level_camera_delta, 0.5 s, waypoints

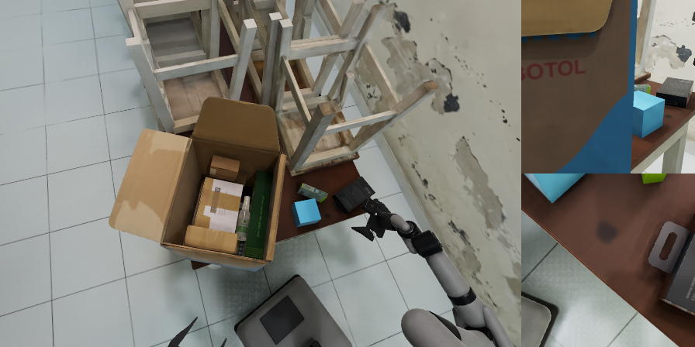R 450 928 221, -50 82 29, 49 -1 87, 89. L -58 805 -117, 53 -10 84, 84 -1 -54, 89. Base. Camera 1068, 9 92 38, 100 -9 0

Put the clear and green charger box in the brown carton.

R500500500500500500499 L500500500 B524492516
